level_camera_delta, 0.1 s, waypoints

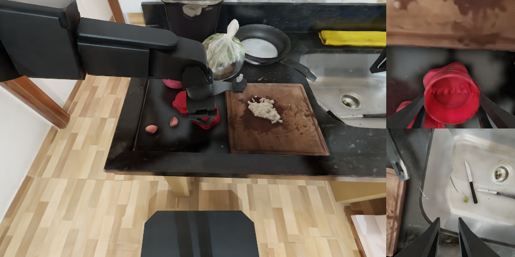R 461 294 344, -6 96 27, 98 0 21, 24. L 31 392 279, 20 98 0, 1 0 -100, 61. Base. Camera 418, -1 86 50, 100 1 0

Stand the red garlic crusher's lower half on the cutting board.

R502497498500501500501 L500500500500500500494 B500500500
